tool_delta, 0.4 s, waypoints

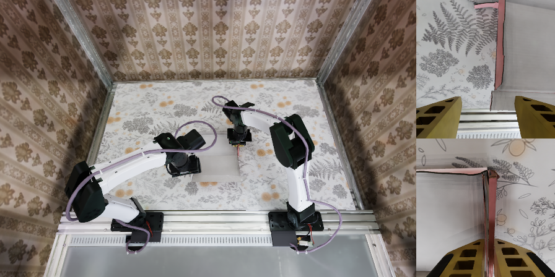R 107 924 505, -1 100 0, 100 1 -1, 5. L -101 824 336, 11 99 9, 99 -12 12, 50. Camera 946, -3 86 50, 100 3 0

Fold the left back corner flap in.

R500500500500500500495 L543478508498487441501
